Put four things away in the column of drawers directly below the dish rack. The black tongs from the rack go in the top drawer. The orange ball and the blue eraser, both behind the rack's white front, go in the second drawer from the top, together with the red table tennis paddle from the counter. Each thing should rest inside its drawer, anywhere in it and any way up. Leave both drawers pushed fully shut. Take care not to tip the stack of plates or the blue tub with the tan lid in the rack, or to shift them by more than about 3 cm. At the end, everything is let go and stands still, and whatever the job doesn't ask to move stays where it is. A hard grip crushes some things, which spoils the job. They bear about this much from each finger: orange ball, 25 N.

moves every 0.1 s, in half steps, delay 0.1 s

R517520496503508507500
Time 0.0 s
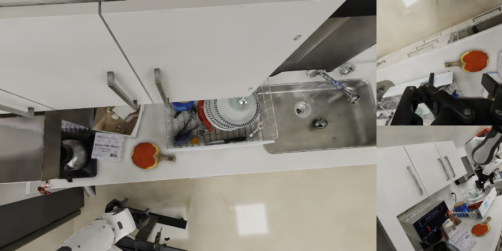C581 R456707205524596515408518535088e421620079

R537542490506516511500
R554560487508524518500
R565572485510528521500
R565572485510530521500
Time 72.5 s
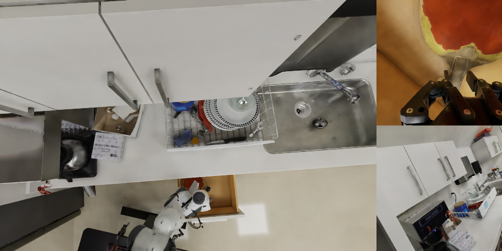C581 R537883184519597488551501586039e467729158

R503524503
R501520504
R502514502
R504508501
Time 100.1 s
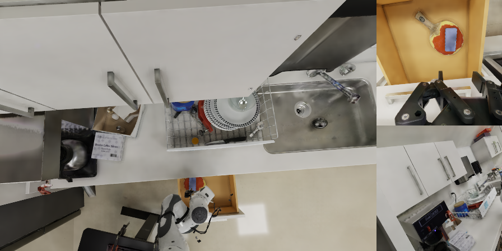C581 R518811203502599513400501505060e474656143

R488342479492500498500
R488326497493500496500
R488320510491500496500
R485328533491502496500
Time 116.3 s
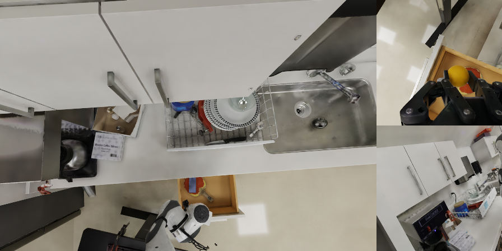C581 R504805173484596476455515588040e460647146

R496582501505500503500e540554521
R496588501
R498590502
R495598505506500501500
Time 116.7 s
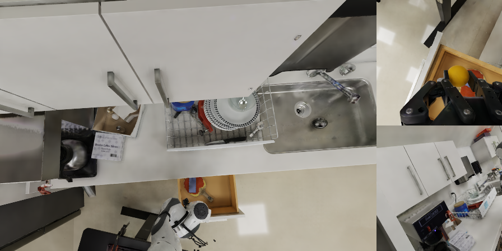C581 R504817173483596476455514588040e465656150

R495582505
R495586505
R495590505
R495596505506502501500
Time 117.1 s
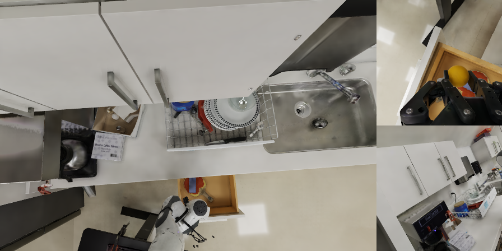C581 R504830173483596476455514588040e468666154

R495584503506502501500
R497586503506500501500
R497590503506500501500
R497596505506500501500
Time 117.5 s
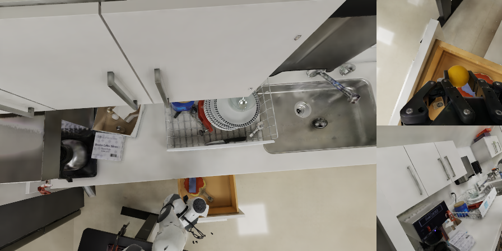C581 R504842172483595476455515588040e472677157

R497582505506500499500
R497588505506502499500
R496590507506502499500
R496598507506502501500
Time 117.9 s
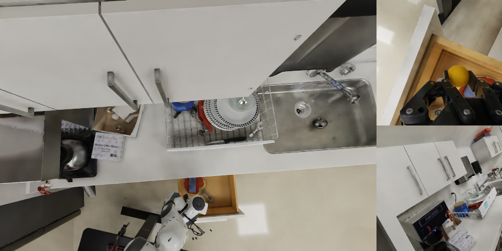C581 R504853172483595475454515588040e473687159

R498584508506502501500
R498588508506502499500
R498592508508502500500
R498598508508502500500e514594483
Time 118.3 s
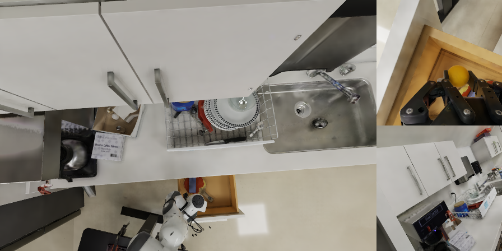C581 R503867172483595475454515588040e475700159

R498600508506504499500
R500598508506504499500
R502572509506504499500
R500544510504504499500
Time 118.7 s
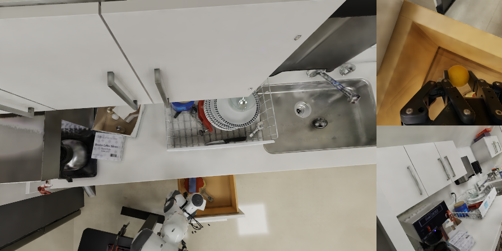C581 R503880172483596476454514588040e475712158

R500520510
R500506510
R498498508504504501514
R495496503504504501514
